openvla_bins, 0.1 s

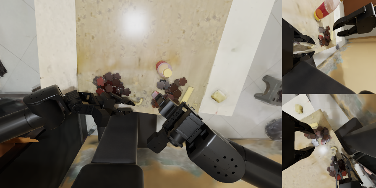R 99 29 609, -4 -25 97, -79 -58 -19, 51. L -47 57 674, 79 12 61, -36 88 29, 25. Camera 695, 0 31 -95

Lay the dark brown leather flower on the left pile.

128 128 128 128 128 128 142 128 128 126 128 128 128 71
